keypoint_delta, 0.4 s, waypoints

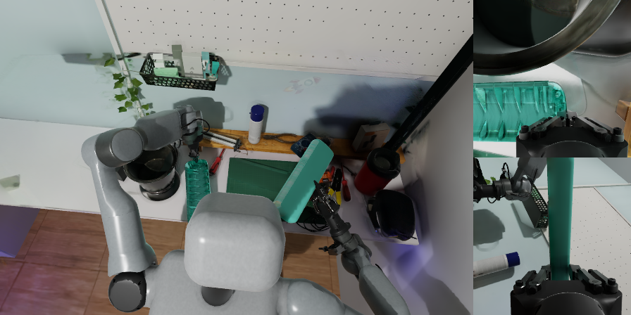R 287 861 473, -51 -45 73, 37 -88 -29, 29. L -152 1054 684, 1 100 -2, -10 2 99, 2. Camera 1119, 2 83 56, 100 -2 0

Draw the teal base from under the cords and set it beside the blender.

R500500500511475492490526508 L498522533484499491480499500
